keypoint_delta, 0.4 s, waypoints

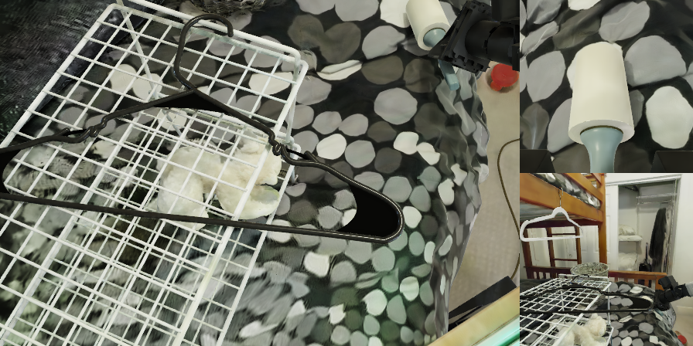R 323 686 550, -20 66 73, 91 40 -11, 20. Camera 1074, 0 91 42, 100 0 0

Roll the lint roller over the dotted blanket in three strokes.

R533509495512516489477499494
